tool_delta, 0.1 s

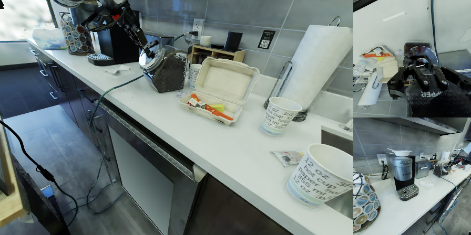R -124 115 662, 47 83 31, -54 -1 84, 41. Camera 300, 5 56 83, 100 -9 0

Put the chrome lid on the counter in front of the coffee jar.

R514498473501501500460
